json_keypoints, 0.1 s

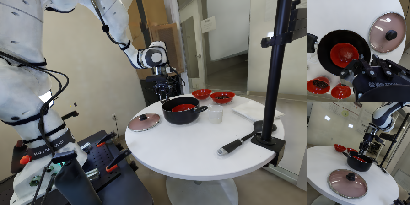R 582 46 154, -5 8 -100, -37 92 10, 40. Camera 128 -522 399, 51 80 -33, 77 -59 -23
{"arm": {"points": [587.8, 35.7, 273.1, 592.9, 18.1, 150.7, 570.6, 73.7, 156.6]}}

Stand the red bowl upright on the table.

{"arm": {"points": [611.1, 25.5, 265.9, 615.0, 15.1, 143.6, 592.5, 61.5, 150.0]}}
